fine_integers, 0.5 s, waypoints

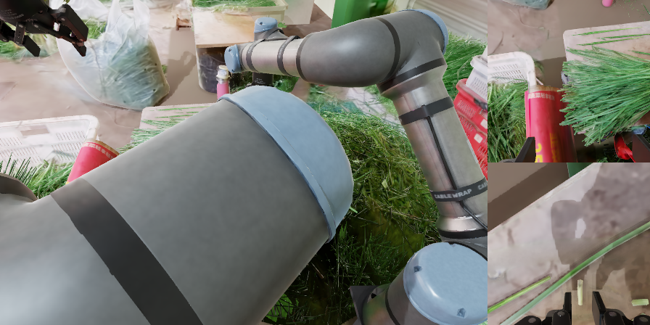R 771 -62 31, 0 0 -100, -42 -91 0, 23. L 375 374 418, 47 1 -88, 1 -100 0, 88. Camera -188 23 658, 72 -1 -69, -1 -100 0
77074,-6183,3065,-30654,6766,20,2261,37481,37403,41783,-30437,-112,-7592,8760

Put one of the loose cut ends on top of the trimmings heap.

77035,-6171,1075,-30625,6903,24,1538,37481,37403,41784,-30438,-112,-7592,8760
